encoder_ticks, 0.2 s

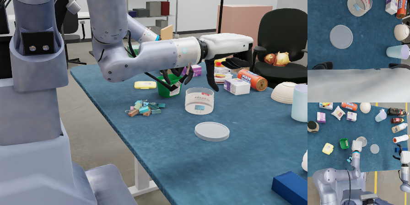R joints 19 -65 12 -111 -71 79 -32, 410 -315 210, 42 43 -80, 85 11 51, 100, tips -25 72 137, -35 160 140, -32 79 89, -45 82 71, -59 81 57. L joints -78 -95 -23 -97 -9 65 47, 419 -11 96, -14 -48 -87, 99 -15 -8, 51, tips -3 90 126, 14 133 146, 18 81 91, 33 83 75, 50 82 65. Camera -15 -868 413, 35 86 -38, 93 -38 0
2267,1310,2179,790,1243,2942,1688,100,-25,72,137,-35,160,140,-32,79,89,-45,82,71,-59,81,57,1156,972,1782,950,1949,2784,2582,51,-3,90,126,14,133,146,18,81,91,33,83,75,50,82,65

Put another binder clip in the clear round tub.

2267,1310,2179,790,1243,2942,1688,100,-25,72,137,-35,160,140,-32,79,89,-45,82,71,-59,81,57,1179,942,1759,892,1906,2895,2533,57,-3,91,125,14,133,146,18,81,91,33,83,75,50,82,65
